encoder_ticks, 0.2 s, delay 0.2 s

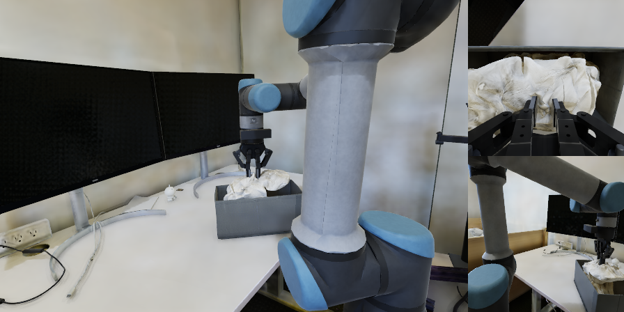R joints -230 -94 114 -110 -90 187, 384 -250 186, 0 0 -100, 84 54 0, 18. Camera 54 494 441, 46 -86 -23, -89 -46 -5
-571,977,3350,793,1026,4174,18

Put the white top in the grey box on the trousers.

-571,980,3358,780,1026,4174,0
